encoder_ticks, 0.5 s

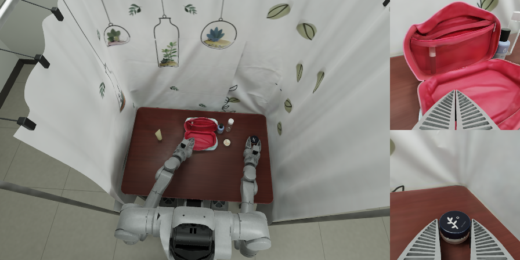R joints -90 -3 9 -104 9 -17 -8, 563 -394 15, 88 -26 -39, -28 -96 0, 58. L joints 85 10 18 -115 -1 39 -5, 544 28 19, 77 -35 -53, -42 -91 0, 0. Camera -27 6 1365, 43 1 -90, 5 -100 2
1022,2012,2153,868,2156,1855,1957,58,3019,2158,2249,739,2032,2494,1991,0

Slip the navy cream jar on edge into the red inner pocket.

1013,2015,2154,816,2157,1813,1950,49,3018,2157,2251,750,2034,2484,1993,0
